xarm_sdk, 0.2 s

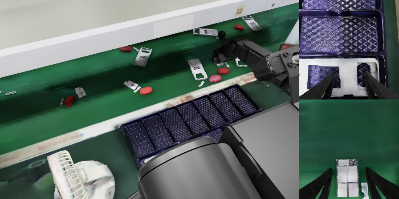R 611 -370 20, 54 -1 -84, -3 -100 -1, 58. L 97 -79 22, -1 -51 -86, -100 0 1, 51. Camera -59 288 747, 59 -25 -77, -39 -92 0
right.set_servo_cartesian([611.1, -370.2, 19.8, -179.2, -32.5, -2.3])
right.set_gripper_position(491)
left.set_servo_cartesian([97.3, -78.7, 21.7, 179.2, -30.5, -89.5])
left.set_gripper_position(435)

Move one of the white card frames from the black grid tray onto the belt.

right.set_servo_cartesian([611.5, -369.2, 16.6, -179.7, -32.5, -1.4])
right.set_gripper_position(495)
left.set_servo_cartesian([98.1, -77.6, 19.5, 179.8, -30.2, -89.8])
left.set_gripper_position(437)
